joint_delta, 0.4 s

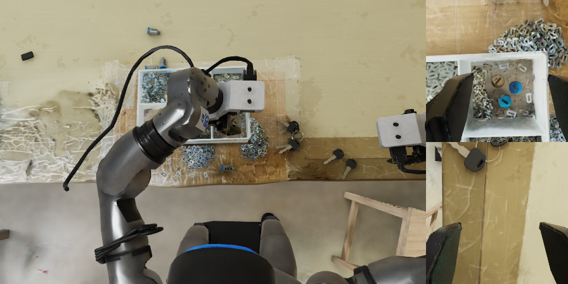R joints -109 -85 118 42 50 -28 90, 262 -304 68, -4 28 -96, 100 7 -2, 55. L joints -103 33 -59 20 -17 57 -80, 318 -17 83, -2 -46 -89, -100 4 0, 54. Camera 138 -1 690, 21 5 -98, 0 -100 -5

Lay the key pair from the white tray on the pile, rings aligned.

L491734411390455461462501
